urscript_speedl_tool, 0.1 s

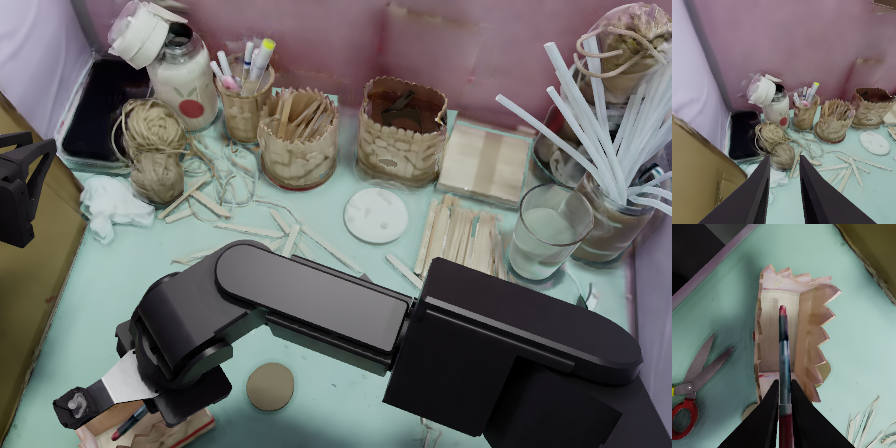R -172 701 206, -31 95 -5, -55 -14 82, 10. L -276 540 386, 32 35 88, 94 0 -34, 22. Camera 812, 0 87 49, 100 0 0

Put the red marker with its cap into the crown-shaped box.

speedl(in_tool([0.012, -0.011, 0.076, -0.03, -0.25, -0.01]), a=5) # right
rq_move(255) # right
speedl(in_tool([0.000, 0.000, 0.000, 0.00, 0.00, 0.00]), a=5) # left
rq_move(194) # left
